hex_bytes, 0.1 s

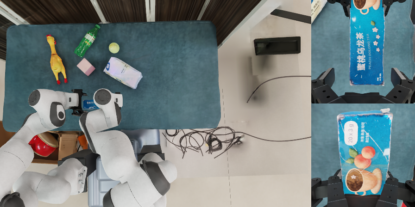R -277 1170 89, -18 98 -1, 5 -1 -100, 47. L -390 1149 91, 33 94 0, 4 -1 -100, 85. Camera 1315, 1 100 8, 100 -1 0

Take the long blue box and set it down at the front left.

8098008008008008007307FD7FF826800800800001
